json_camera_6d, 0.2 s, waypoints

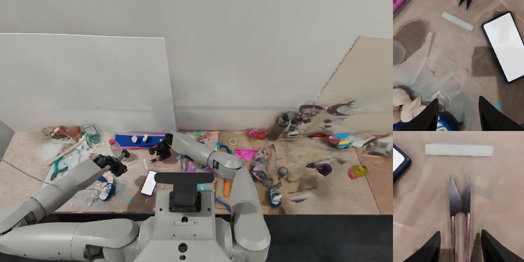R -245 173 1552, -45 62 65, -40 -78 48, 42. L -424 217 1351, 22 28 93, 74 57 -35, 42. Camera 1436, 1 -52 -85
{"right": {"position": [-0.245, 0.173, 1.552], "rotation": [-0.801, 0.046, -0.597, -0.400, -0.783, 0.477], "gripper": 0.042}, "left": {"position": [-0.424, 0.217, 1.351], "rotation": [0.633, -0.770, 0.084, 0.743, 0.573, -0.347], "gripper": 0.042}}

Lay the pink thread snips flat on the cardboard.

{"right": {"position": [-0.249, 0.178, 1.556], "rotation": [-0.799, 0.046, -0.599, -0.402, -0.782, 0.476], "gripper": 0.042}, "left": {"position": [-0.424, 0.217, 1.351], "rotation": [0.634, -0.769, 0.083, 0.742, 0.574, -0.347], "gripper": 0.044}}
